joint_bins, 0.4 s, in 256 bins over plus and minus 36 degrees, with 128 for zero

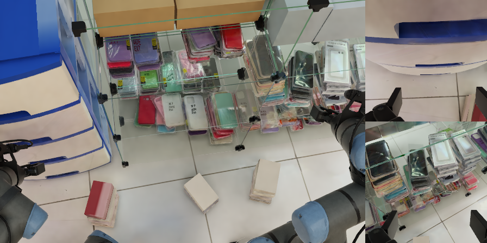R joints -75 -57 -77 -101 64 32, 316 -504 663, 60 -30 -75, -45 -90 0, 88. L joints -44 -54 -111 -85 71 41, 369 396 412, 45 0 -89, 1 -100 0, 88. Camera -3 -5 1527, 38 -10 -92, -16 -99 4

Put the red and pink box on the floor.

128 128 128 128 128 128 255 114 129 119 132 134 123 255
